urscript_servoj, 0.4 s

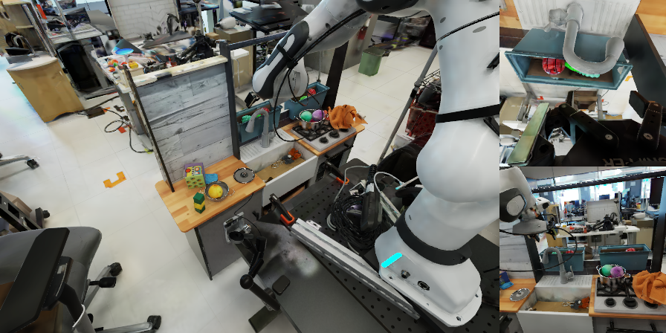R joints -15 40 11 -109 5 182 -23, 748 -67 256, 54 3 -84, -13 99 -5, 85. Camera -15 472 781, 60 -40 -70, -56 -83 -1
servoj([-0.2666, 0.6900, 0.1880, -1.9061, 0.0862, 3.1714, -0.3938])
rq_move(9)

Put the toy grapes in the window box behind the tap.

servoj([-0.3041, 0.5094, 0.1842, -2.1711, 0.0959, 3.2348, -0.4072])
rq_move(10)
